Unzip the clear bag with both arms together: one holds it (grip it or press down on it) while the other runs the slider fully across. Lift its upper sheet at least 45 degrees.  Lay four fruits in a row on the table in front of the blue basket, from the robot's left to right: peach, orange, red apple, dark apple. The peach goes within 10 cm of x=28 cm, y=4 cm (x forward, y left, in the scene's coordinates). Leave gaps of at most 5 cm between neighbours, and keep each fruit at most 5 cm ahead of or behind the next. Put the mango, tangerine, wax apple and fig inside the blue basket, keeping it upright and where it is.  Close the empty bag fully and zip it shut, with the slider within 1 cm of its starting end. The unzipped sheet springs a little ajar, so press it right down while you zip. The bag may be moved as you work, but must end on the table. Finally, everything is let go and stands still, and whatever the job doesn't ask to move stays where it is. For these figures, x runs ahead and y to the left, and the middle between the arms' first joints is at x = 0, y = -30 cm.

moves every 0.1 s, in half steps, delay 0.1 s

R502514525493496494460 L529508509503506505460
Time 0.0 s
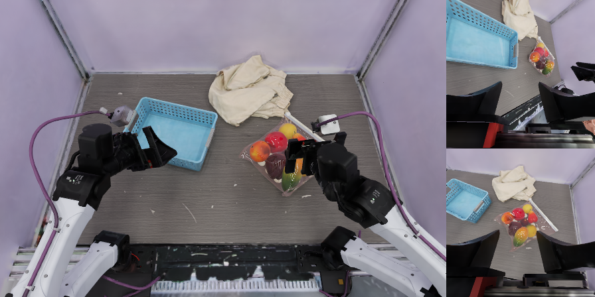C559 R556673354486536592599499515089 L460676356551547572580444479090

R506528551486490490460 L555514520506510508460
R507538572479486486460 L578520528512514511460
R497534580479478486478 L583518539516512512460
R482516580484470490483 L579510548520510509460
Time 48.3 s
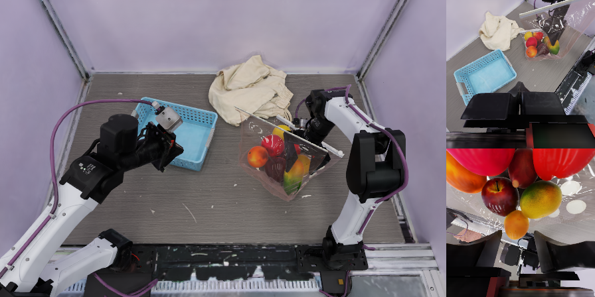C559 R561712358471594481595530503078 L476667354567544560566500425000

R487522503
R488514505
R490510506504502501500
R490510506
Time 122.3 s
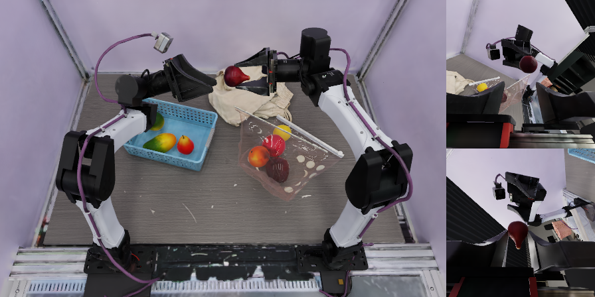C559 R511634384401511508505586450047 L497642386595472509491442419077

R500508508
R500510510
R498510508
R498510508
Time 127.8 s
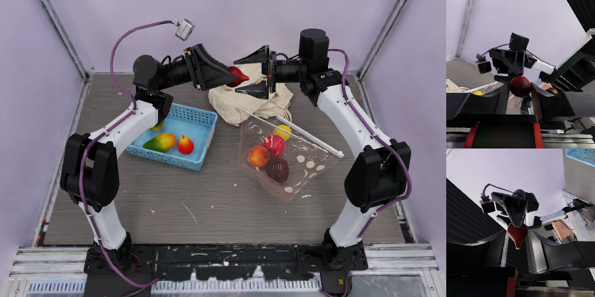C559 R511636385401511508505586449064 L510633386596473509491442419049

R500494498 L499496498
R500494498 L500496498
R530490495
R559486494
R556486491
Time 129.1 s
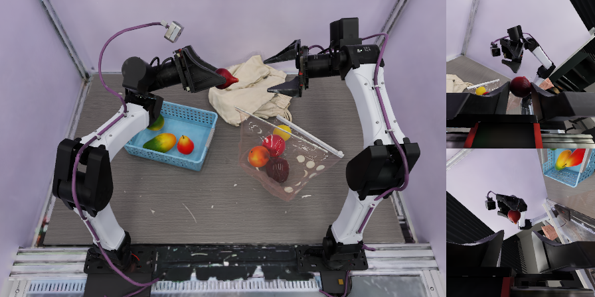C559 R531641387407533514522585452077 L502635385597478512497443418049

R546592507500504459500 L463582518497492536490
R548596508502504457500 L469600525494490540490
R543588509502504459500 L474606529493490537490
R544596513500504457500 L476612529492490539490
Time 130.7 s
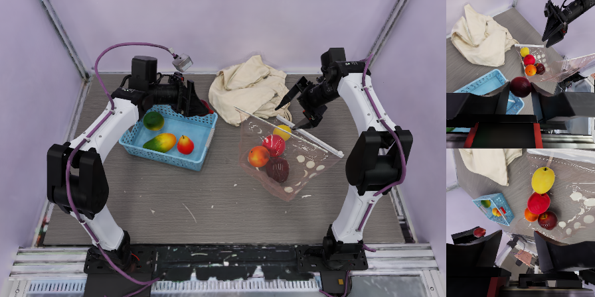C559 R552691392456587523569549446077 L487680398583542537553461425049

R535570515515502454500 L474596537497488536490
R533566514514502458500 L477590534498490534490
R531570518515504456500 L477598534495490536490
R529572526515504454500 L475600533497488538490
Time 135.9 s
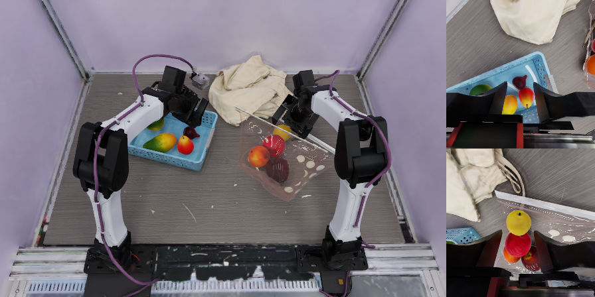C559 R555720401490594532581526448078 L476708410538577550579501439064

R501518511 L497446489
R502516509 L497450489
R502514507 L496454491
R503514503 L498460493
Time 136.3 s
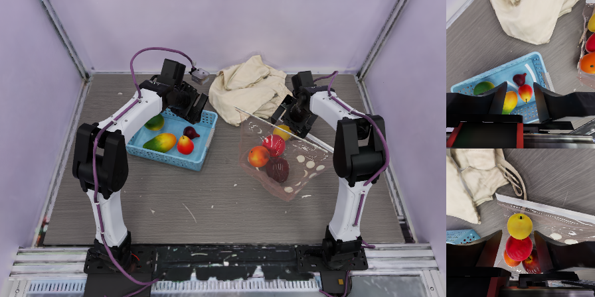C559 R555722402490594533581526448078 L476704410538578549579500439064

R503520503 L498466493
R501524502498500500500 L498472493
R501526502 L499474496
R502526500496500499500 L499472498
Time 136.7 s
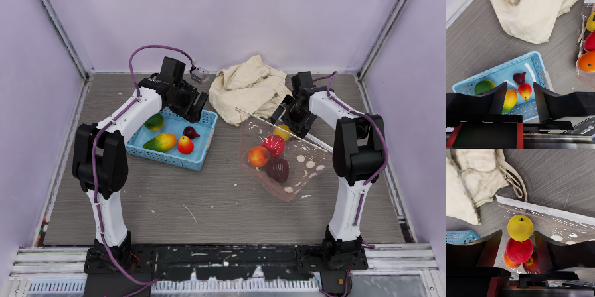C559 R555723403490594533581527448078 L476703409538579548579500439064

R502524500 L500472498
R502516500 L500474500
R502512500 L500480500
R502508499 L500492500
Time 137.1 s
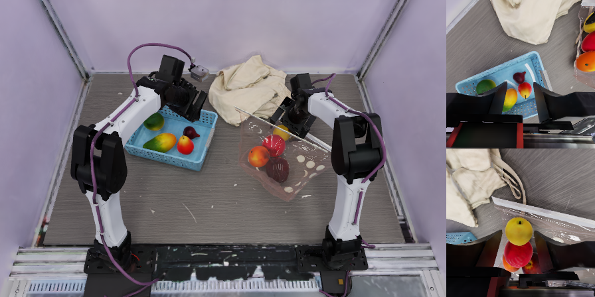C559 R555725403490594531581526448078 L476699409538578550579500439064

R502508499
R502508499 L500508500
R502508499 L500508500
R502508499 L500508500
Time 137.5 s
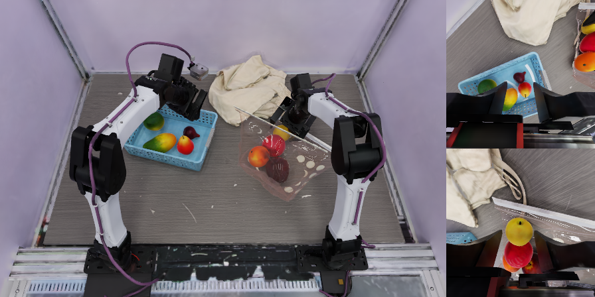C559 R555725403490594532581526448078 L476698409538578550579501439064

R502506499 L500506500
R502504499 L500506500
L500506500
L500506500
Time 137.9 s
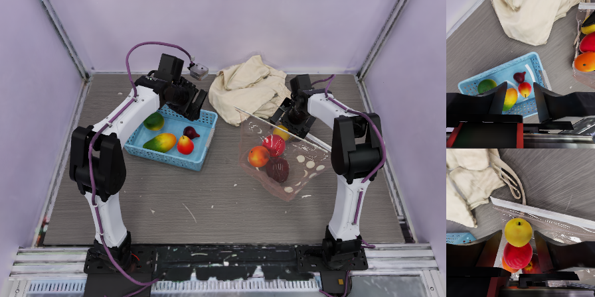C559 R555726403490594531581526448078 L476698409538578550579501439064

L500506500
L500506500
R502500500500500500463 L500506500
R502500500500500498463 L500506500
R502500500500500500474 L500506500
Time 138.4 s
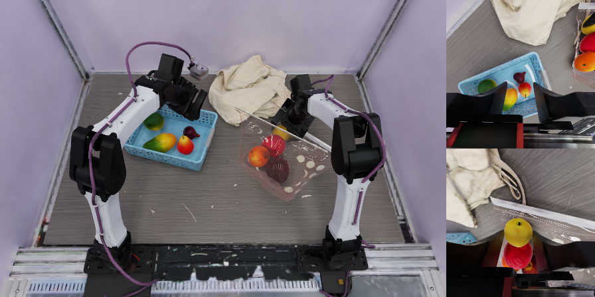C559 R555726403490594531581526448059 L476698409538578550579501439064

R502500500500502500482 L500506500
R502500500500502500482 L500506500
R502500500500500500482 L500506500
L500506500
L500506500
L500506500
L500504500
L500504500
L500506500
L500504500
L500504500
L500504500
L500504500
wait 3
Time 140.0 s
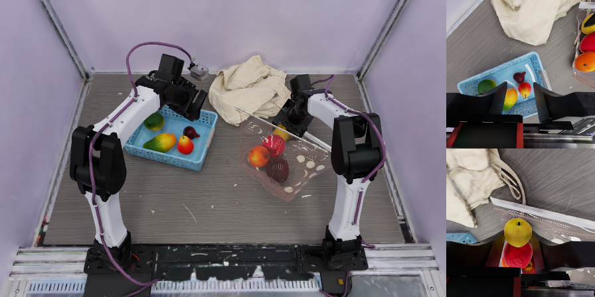C559 R555726403490594531581526448059 L476699409538578550579500439064

hold
R501476496 L474474481502490500460
R502454492 L448448462504480501460
R496424491504496501490 L427440445504476501460
R491394494510494502490 L418422439508476500474
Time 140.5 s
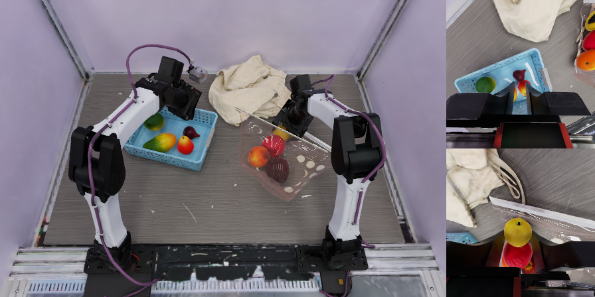C559 R555726402491595530581524447059 L473699404535580549581500442022

R486368499517490504490 L413420443511476499478
R489376503519490505490 L434446459506482500492
R477370509523488506490 L437466455502484500500
R467374508523486506490 L436476449498484501500
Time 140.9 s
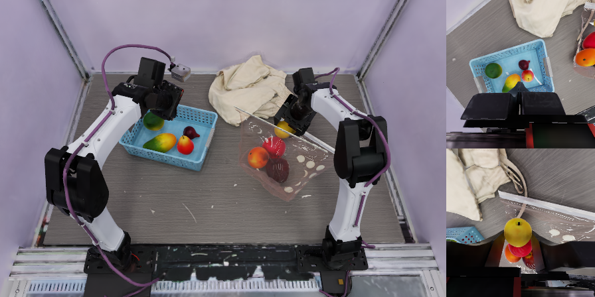C559 R555715402489594534582527450059 L463689399531576557586503449000

R457372508523484508490 L425474438498482501500
R460386504521486507490 L434464449502484500500
R457380506523486508490 L436456451504484499500
R455376505523486506490 L437460447504482499500
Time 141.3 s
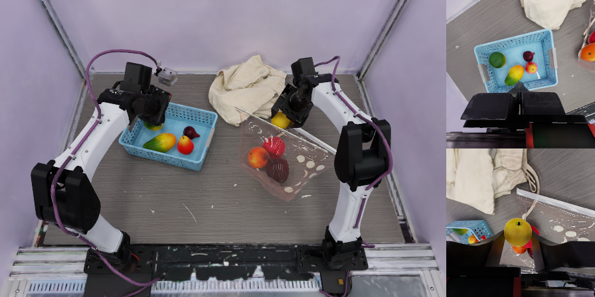C559 R550706404486591538584532456059 L454686392527576559589503455000

R448368510527484507490 L427466439500480500500
R455382505525486506490 L439474446500484500500
R456384502525488506490 L439468446502484500500
R455382497523488506490 L440472444500484502500
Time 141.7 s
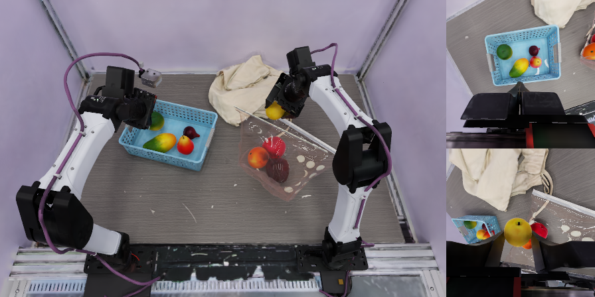C559 R544696406482588544586536463059 L446682386523575562592504462000

R448368502527486507490 L430472435500482502500
R454380501527488507490 L441476446500484502500
R456388495525490506490 L442476442500486502500
R455394489524490504490 L440476442500486502500
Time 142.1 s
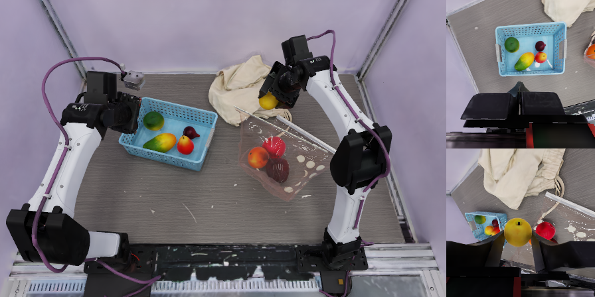C559 R537685408477583550586541471059 L437678379517574565595504470000

R447376491530488505490 L430478435498484501500
R456386493527490507490 L446480443500490502500
R457392489528492505490 L453480441500492502500
R460396486528494503490 L453482439498494500500
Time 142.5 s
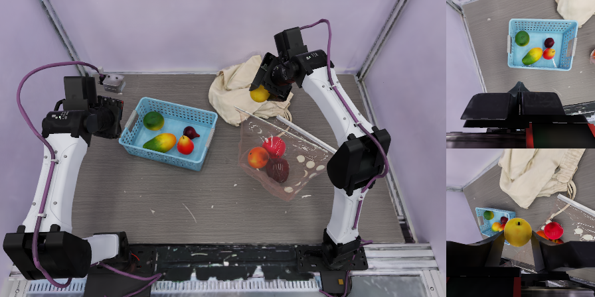C559 R530676407472579555587545479059 L427675374510574566598505479000

R450384486532494504490 L443482432498492500500
R458392486530494505490 L452484443498494500500
R457390483530496505490 L461480443500496500500
R459394482530496503490 L461478443500496500500
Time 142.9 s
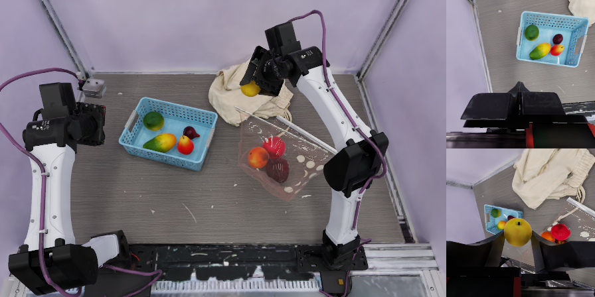C559 R522667406469574560587547488059 L418672367504574567599506487000

R448384479534496504490 L450472436502494500500
R455398481530496505490 L460472447
R454408478528498505490 L465464448506498501500
R454414478528498503490 L465460448506500500500
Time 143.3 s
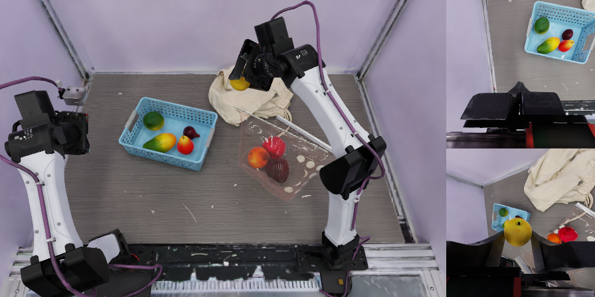C559 R513657403464566566587549498059 L409671358499575566600506495000

R440410475530498503490 L454456443506496500500
R450420477526498504490 L466462453506498500500
R446432478526498504490 L473462452506502501500
R445450480522498501490 L473464450504502499500
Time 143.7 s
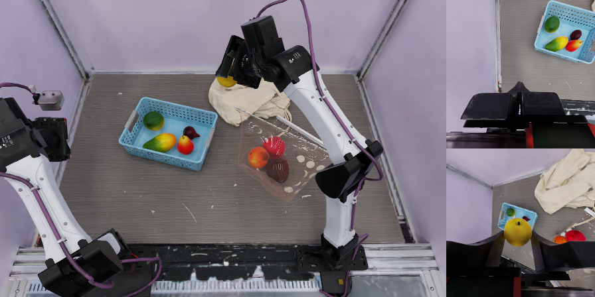C559 R505650398461560570587550506059 L400667352494574566600506502000

R433448479526498502490 L461458443506498500500
R438448483524496504490 L471466458
R436452484524496504490 L499482477502508499500
R437456487526498504490 L518490492503512497500
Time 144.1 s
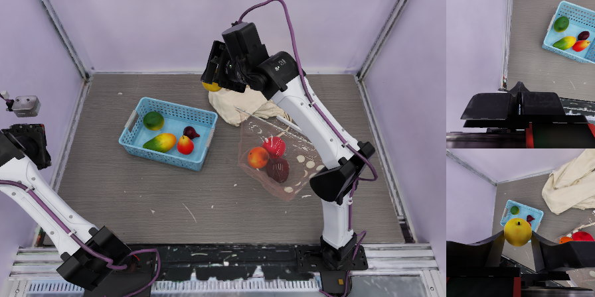C559 R495648393458557571587547513059 L391663345488573567599508510000

R426462482526496502490 L521490497503512497500
R438464483524496504490 L519488499505510497500
R438476483522496503490 L516488500504508499500
R441484487520496503490 L515486499504506499500
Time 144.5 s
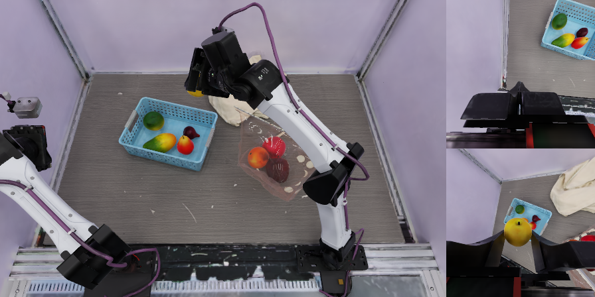C559 R483649388455553572587546521059 L393663344491574567600507506000

R431494481520494501490 L513488499504504499500
R440496483516494500490 L508490500
R438512483513494499490 L506494500
R444520486513494499490 L504496499
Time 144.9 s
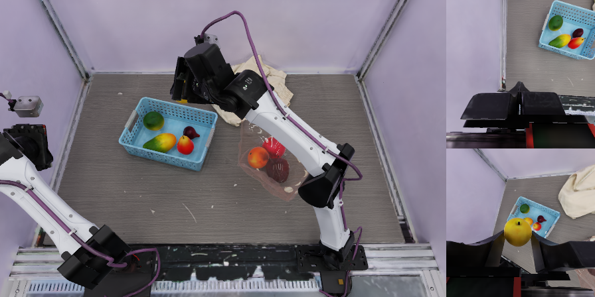C559 R475651384452551572586544526059 L394662344493573568600506504000

R438528483513494497490 L500496498
R449516483513494499490
R445518482510494500490
R448522485510494500490
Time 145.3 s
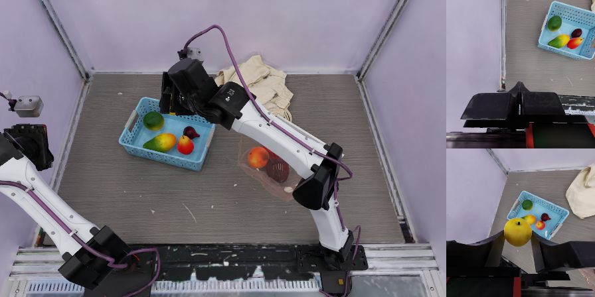C559 R467659381451553569586540531059 L394662344493573568600506504000

R442532484508492500490
R452524486508494500490
R450532484506492500490
R451534482506490500490
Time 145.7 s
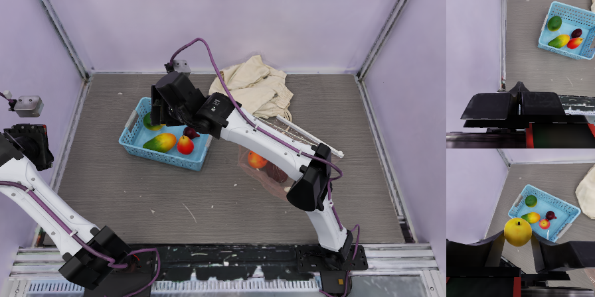C559 R459667377449555566586538535059 L394662344493573568600506504000

R446540478506490500490
R453530480506490500490
R450534477504490499490
R450536475504488501490
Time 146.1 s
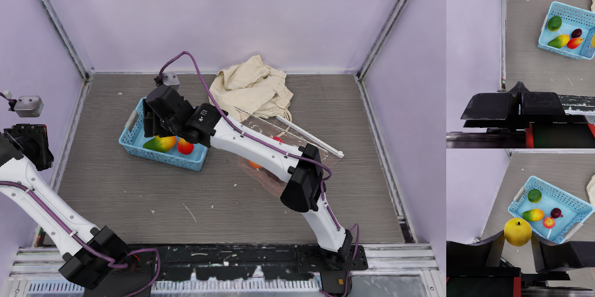C559 R454677374448557563585534539059 L394662344493573568600506504000

R445544474504486501490
R452532476503488503490
R449536473501486502490
R446538470501486502490
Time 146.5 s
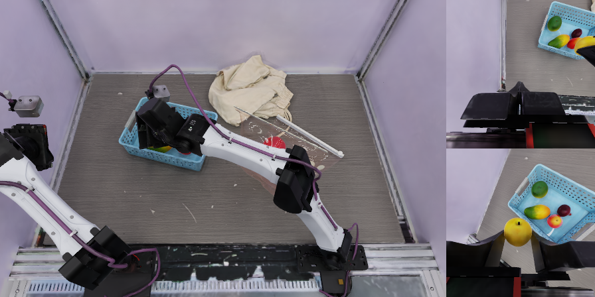C559 R449685371447560560585533542059 L394662344493573568600506504000

R440544467501484502490
R448532471501486502490
R446534470501486502490
R444526470503486505490
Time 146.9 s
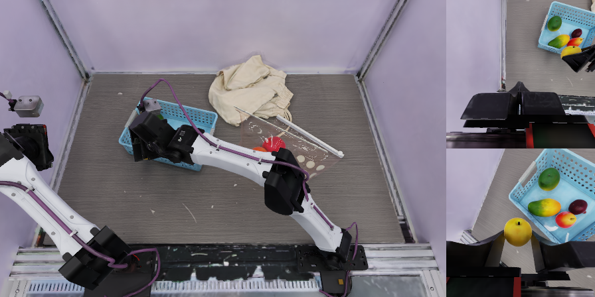C559 R443698366447564555583530546059 L394662344493573568600506504000

R435526470502486507490
R440508475504488509490
R439510472504486509490
R438512474504486507490
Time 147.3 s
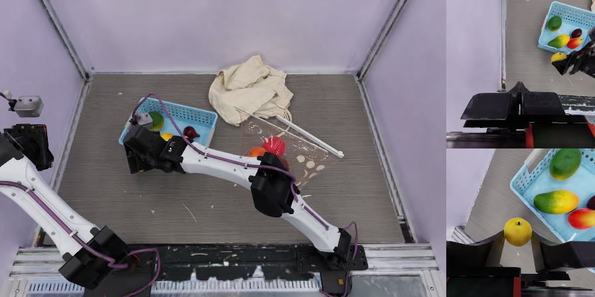C559 R437708362446567551582528550059 L394662344493573568600506504000

R433518473504486509490
R442510477506488510490
R452522476505488505490
R457518481504488507490
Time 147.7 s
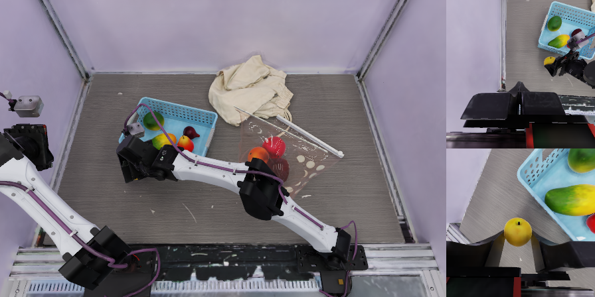C559 R432717359445569547580527553059 L394662344493573568600506504000

R456512487506488510490
R457508489506488510490
R459500490506490510490
R461486490505490512490
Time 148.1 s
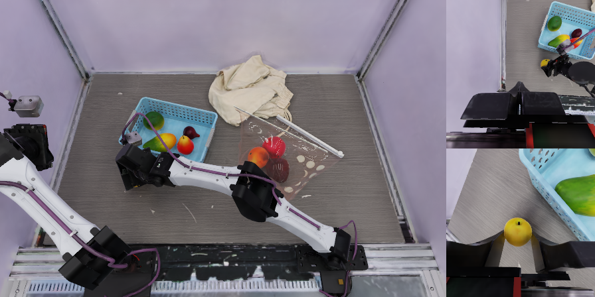C559 R430726358445570545579526556059 L394662344493573568600506504000

R465478491505492512490
R471478493505494512490
R473486493505494512490
R475490494505496512490
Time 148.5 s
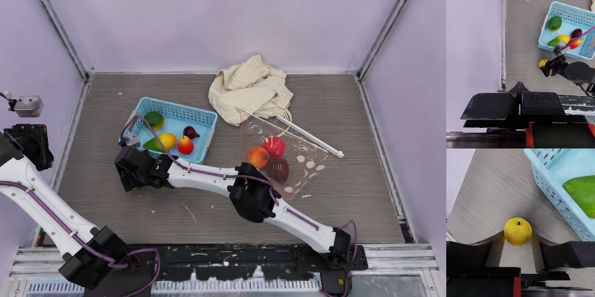C559 R428726358443569545577527557059 L394662344493573568600506504000

R477494492504496509490
R482498491504496507490
R484502490503496505490
R486504490503496505490
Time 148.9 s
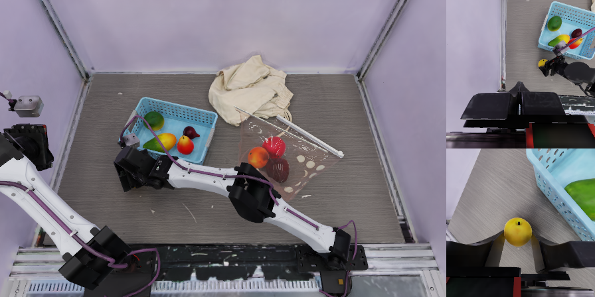C559 R427726358441567545577528558059 L394662344493573568600506504000

R488502489
R488502489
R491502487502496500520
R493502488502496500520
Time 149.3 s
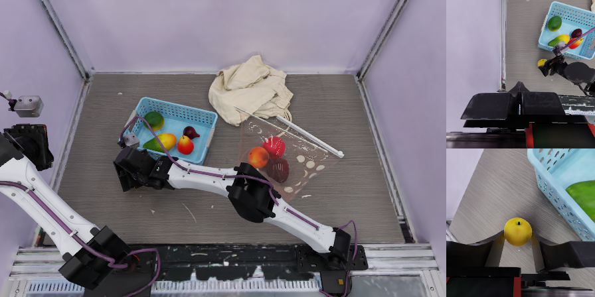C559 R426727358441566546576529558060 L394662344493573568600506504000

R493502488502496500518
R492500490
R491494494
R494492499
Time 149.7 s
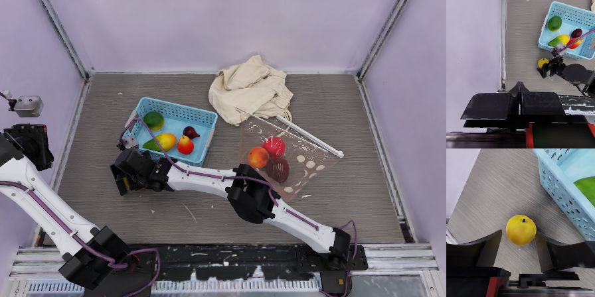C559 R426728356441567545576528559078 L394662344493573568600506504000

R495492503
R497494505
R499494504
R499494504
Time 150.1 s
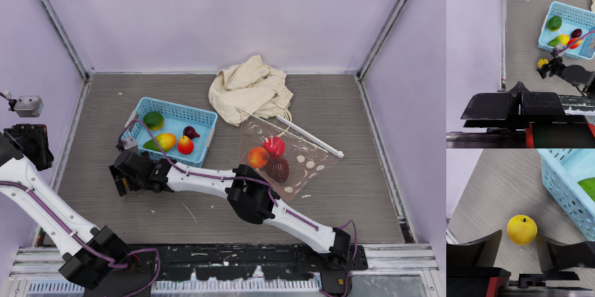C559 R425728356440566545575528560078 L394662344493573568600506504000

R499496504
R499496504
R500496502
R500496502
R500496502
R500496502
R500496502
R500496502
R500496502
R500496502
R524472485
R547446466
R573412464502502499500
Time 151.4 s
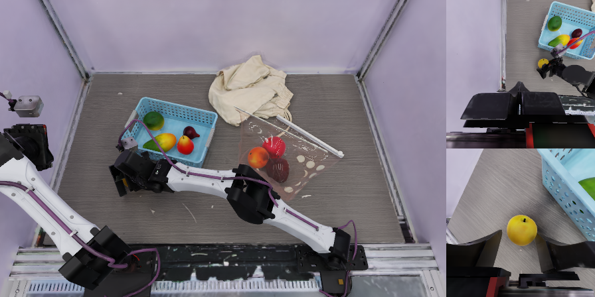C559 R427728356440566545575528560078 L394662344493573568600506504000

R584374467505504495500
R573336496510506500500
R550360504512506503500
R559366521513508499500
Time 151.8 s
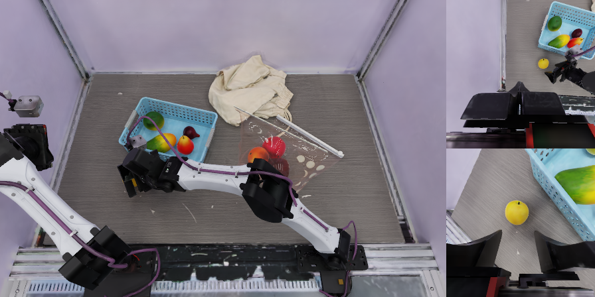C559 R436716352441568545576526560078 L394662344493573568600506504000

R572382534512510493500
R585380546512512486500
R592354562515514491511
R571364553513512497511
